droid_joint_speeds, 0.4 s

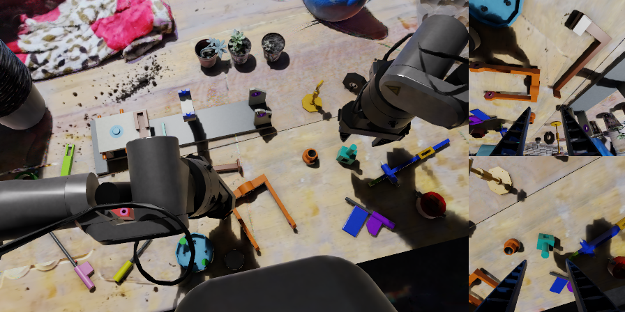R joints -83 -86 78 -105 84 -77 152, 356 -309 109, 0 0 -100, -36 -93 0, 55. L joints -84 47 -68 -122 -107 -73 58, 328 -21 109, 18 -28 -94, 89 46 3, 41. Camera 144 -7 841, 30 -6 -95, -21 -98 0

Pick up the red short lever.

[-0.04, 0.00, 0.05, 0.00, -0.01, 0.01, 0.00, 0.46, -0.20, 0.23, -0.31, 0.04, 0.26, -0.22, 1.02, 0.61]
